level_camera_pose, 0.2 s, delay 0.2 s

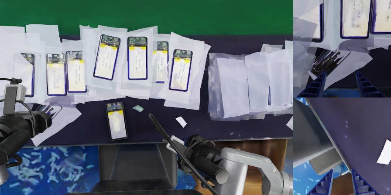R 155 792 -239, -33 95 -2, 48 18 86, 32. L -293 704 -106, -1 98 17, 100 0 2, 51. Camera 839, 5 100 -8, 100 -5 0
R539698190467595498548518586032 L427676223499598517600500502051

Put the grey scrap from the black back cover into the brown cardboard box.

R530698200467594500549517585032 L427676224500598518600500502052
